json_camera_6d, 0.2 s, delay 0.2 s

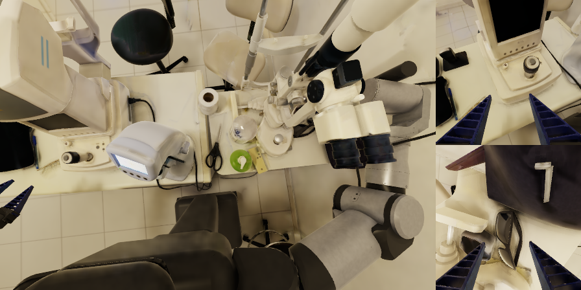R 406 -95 693, 7 2 100, 44 90 -5, 69. L -564 115 504, 22 -69 68, 96 28 -4, 59. Camera 761, -1 -10 -99
{"right": {"position": [0.406, -0.095, 0.693], "rotation": [0.897, -0.438, -0.054, 0.436, 0.899, -0.046], "gripper": 0.069}, "left": {"position": [-0.564, 0.115, 0.504], "rotation": [0.163, -0.665, -0.729, 0.961, 0.275, -0.036], "gripper": 0.059}}

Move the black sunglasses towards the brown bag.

{"right": {"position": [0.408, -0.093, 0.736], "rotation": [0.897, -0.439, -0.053, 0.438, 0.898, -0.043], "gripper": 0.068}, "left": {"position": [-0.564, 0.115, 0.504], "rotation": [0.163, -0.665, -0.729, 0.961, 0.275, -0.036], "gripper": 0.058}}
